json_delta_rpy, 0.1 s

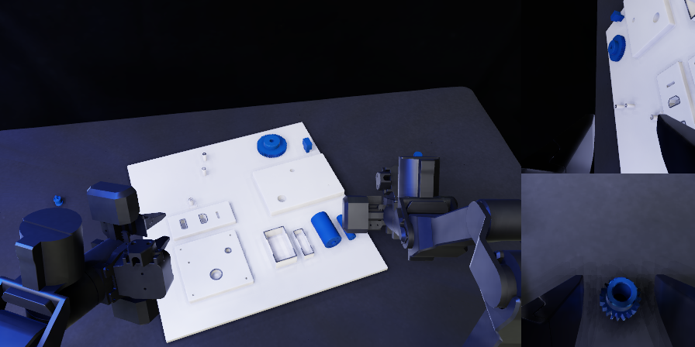R 377 -308 23, 70 -11 -70, -15 -99 1, 38. L 278 80 185, 73 -56 -39, -47 0 -88, 33. Camera -109 -10 734, 65 -8 -76, -14 -99 -1

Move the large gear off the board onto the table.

{"right": {"position": {"x": -1.3, "y": 0.0, "z": 0.4}, "rotation": {"roll": 0.0, "pitch": 0.2, "yaw": 0.0}, "grip": 0.41}, "left": {"grip": 0.39}}
